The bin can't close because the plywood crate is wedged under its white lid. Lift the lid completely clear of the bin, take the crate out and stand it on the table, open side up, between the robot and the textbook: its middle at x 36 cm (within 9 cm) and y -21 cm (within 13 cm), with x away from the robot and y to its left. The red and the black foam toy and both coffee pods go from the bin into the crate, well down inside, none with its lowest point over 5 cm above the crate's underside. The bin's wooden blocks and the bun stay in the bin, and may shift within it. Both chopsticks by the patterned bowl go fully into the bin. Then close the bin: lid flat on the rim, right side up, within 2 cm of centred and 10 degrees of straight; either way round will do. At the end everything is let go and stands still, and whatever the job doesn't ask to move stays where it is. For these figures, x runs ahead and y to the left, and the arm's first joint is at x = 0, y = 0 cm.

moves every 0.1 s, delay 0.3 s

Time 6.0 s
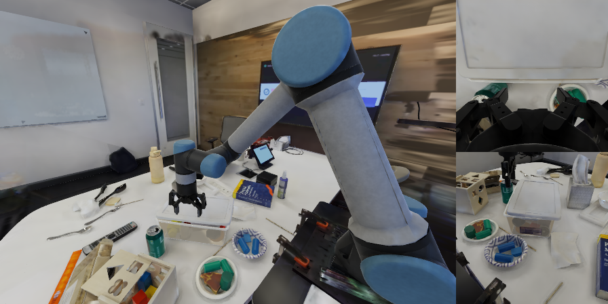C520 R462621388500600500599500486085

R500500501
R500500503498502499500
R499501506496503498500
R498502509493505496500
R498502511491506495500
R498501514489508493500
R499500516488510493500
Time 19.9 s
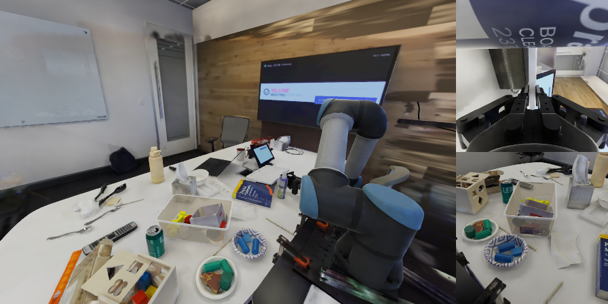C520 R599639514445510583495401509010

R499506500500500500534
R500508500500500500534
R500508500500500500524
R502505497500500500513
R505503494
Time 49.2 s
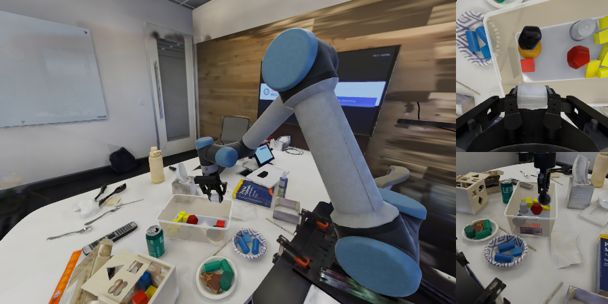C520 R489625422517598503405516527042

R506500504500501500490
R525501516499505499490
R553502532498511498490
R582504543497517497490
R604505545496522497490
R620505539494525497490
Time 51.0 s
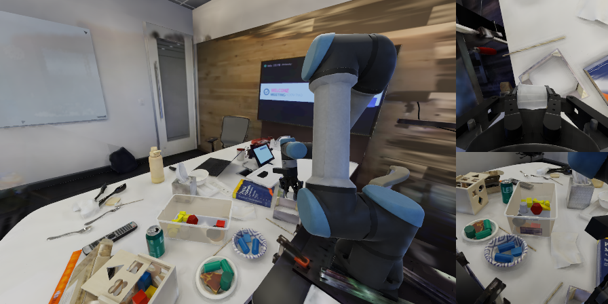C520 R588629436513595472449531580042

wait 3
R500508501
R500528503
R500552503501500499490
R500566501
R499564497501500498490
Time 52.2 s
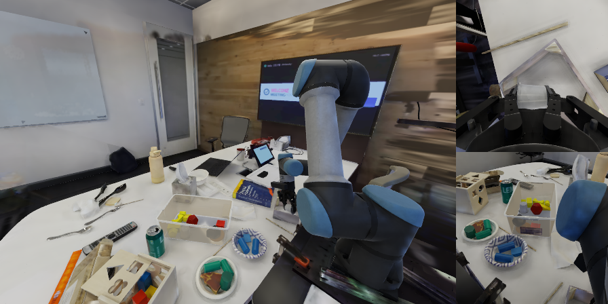C520 R588652436514595473450530581042

R499502499
R499502499
R499502499
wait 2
R499499500500500500514
R499498500500500500512
R500494500500500500512
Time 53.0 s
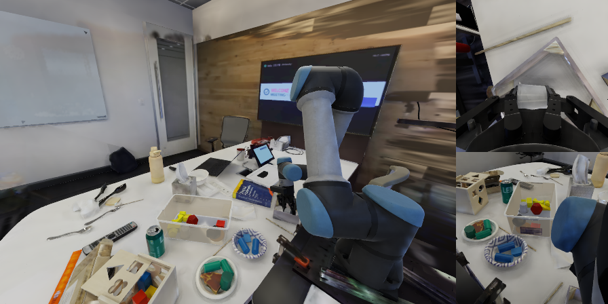C520 R588655436515595473450531581042

R500491501500500500509
R500487501
R500485501
R500484501
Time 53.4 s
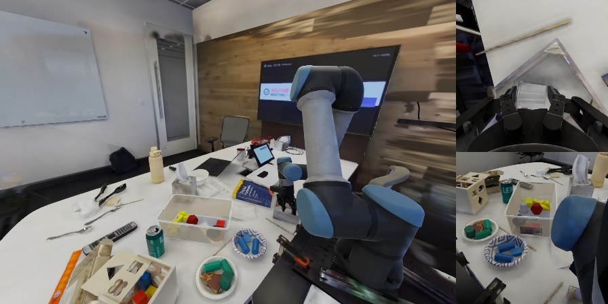C520 R588655435515595473450531581054

R500484501
R500484501
R500484501
R500484500
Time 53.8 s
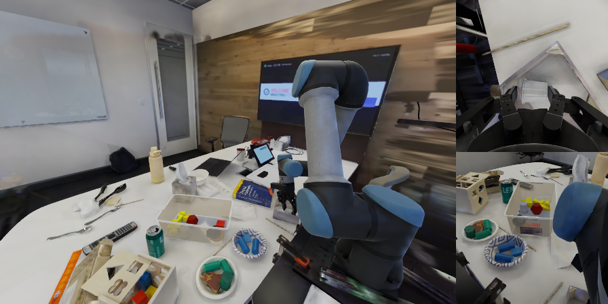C520 R588650435515595472450531581054

R500484500
R500484500
R500484500
R500489500
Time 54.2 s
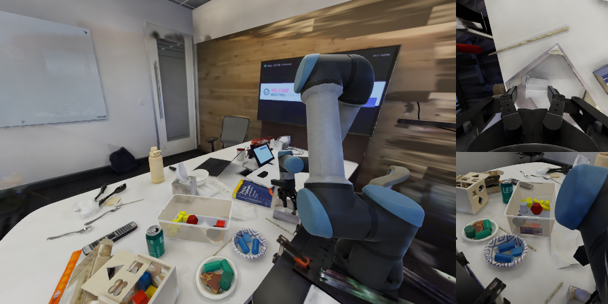C520 R588644435515595473450531581054

R500494501
R500498501
hold
hold
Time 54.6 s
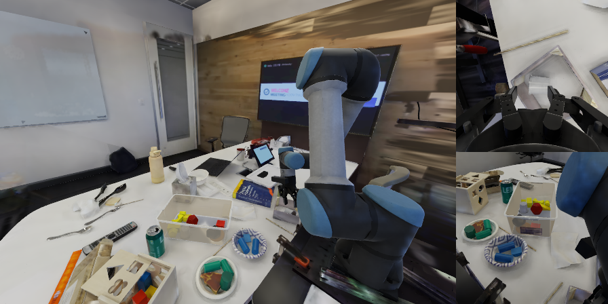C520 R588641435515595473450531581054

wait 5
R494499502500498500500
R478497508502494501500
R454494516503488502500
R427491521505482504500
R403487520505477506500
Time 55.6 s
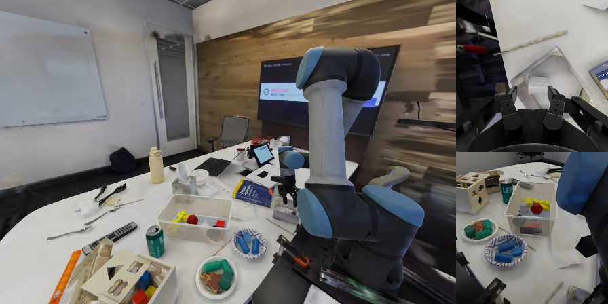C520 R586640436515595473448531580054

R381484512506473508500
R365481498505470509500
R353478480505468509500
R350476461504467510500
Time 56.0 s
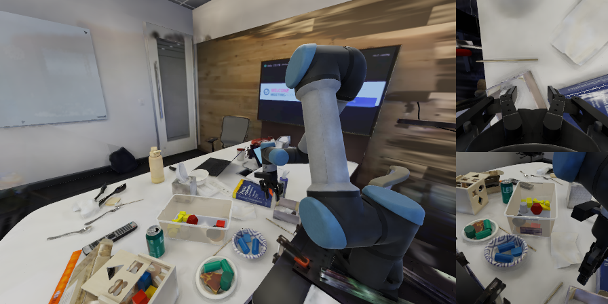C520 R558636443515597483430523567054

R405485469502479506500
R410485458501480506500
R406482445501479507500
R382475422501473509500
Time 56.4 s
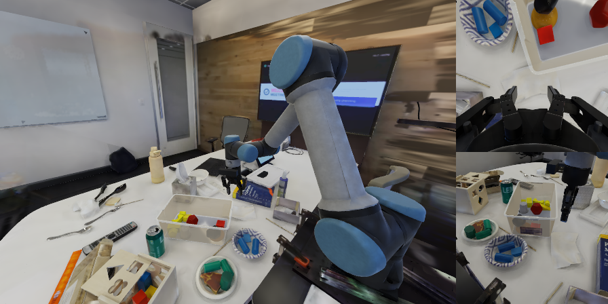C520 R502626435507600495406508532054

R405479424501477508500
R430484436500482505500
R459492458500489503500
R482498481499495501500
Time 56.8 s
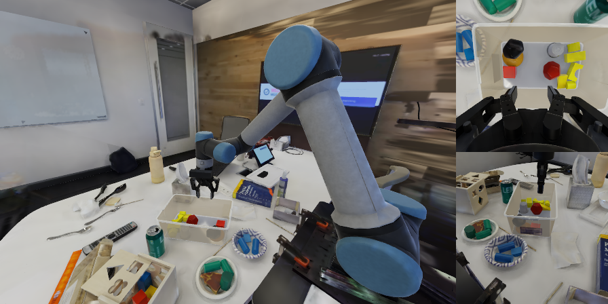C520 R471619416500600497400500509054

R496502496
R499503500
R500503501
R500503501
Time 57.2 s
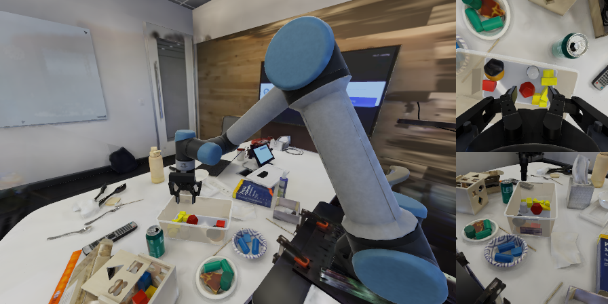C520 R457615402496600497400496496054

R500503501
R500502501
hold
hold
hold
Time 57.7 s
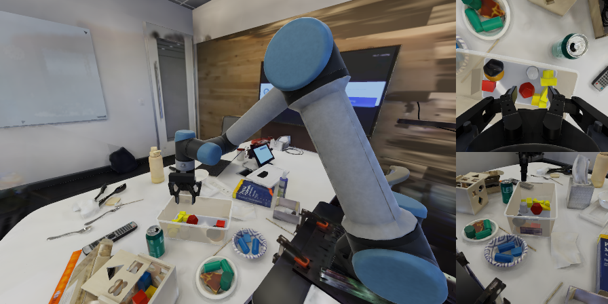C520 R456615402496600497400496495054

R499511501
R496538501500501502500
R494570501500501503500
R496589498499502504500
R501586495499502503500
R504562494499502502500
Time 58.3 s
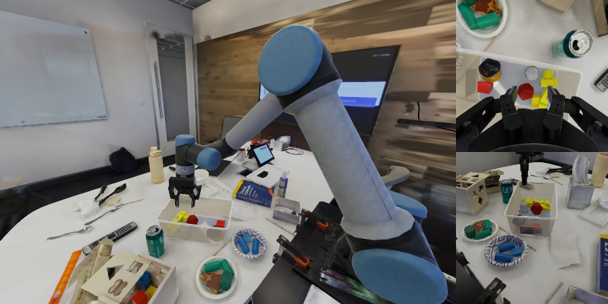C520 R455623402495600497400494496054

R503530496
R502508498
hold
hold
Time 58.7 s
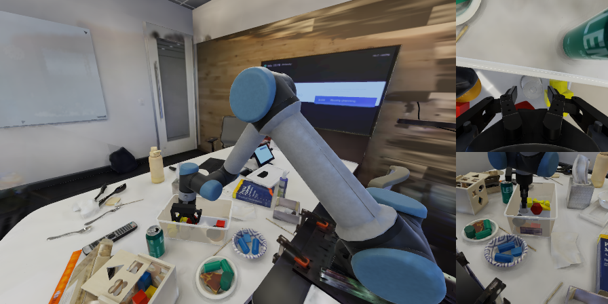C520 R455651401491599496400490498054

hold
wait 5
R500499500500500500460
R500499500500500500460
R500499500500500500460
